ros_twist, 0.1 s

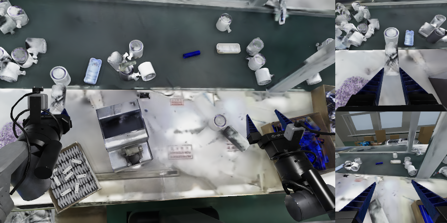R 337 -214 142, 95 15 -29, 16 -99 -1, 103. L 378 442 62, 73 1 -69, 1 -100 -1, 45. Camera 144 212 824, 28 -16 -95, -5 -99 15

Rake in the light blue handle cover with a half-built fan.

right_twist: {linear: {x: 0.000, y: 0.000, z: 0.000}, angular: {x: 0.00, y: 0.00, z: 0.00}}
right_gripper: {position: 0.103}
left_twist: {linear: {x: -0.043, y: 0.042, z: -0.001}, angular: {x: -0.02, y: -0.05, z: 0.10}}
left_gripper: {position: 0.000}
